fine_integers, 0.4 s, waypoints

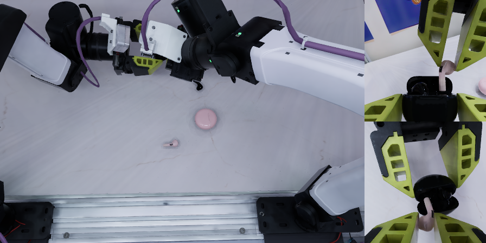R 301 -42 138, 49 44 -75, 87 -26 42, 15. L 331 -11 116, -6 -100 -2, -96 6 -27, 50. Camera -98 -51 706, 41 -1 -91, -2 -100 0
30105,-4216,13801,-22220,-19076,-10957,1513,33104,-1085,11623,10320,-14437,13504,4987

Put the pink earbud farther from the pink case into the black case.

30323,-4000,14588,-22410,-19355,-11017,1106,33104,-1085,11622,10320,-14437,13504,849
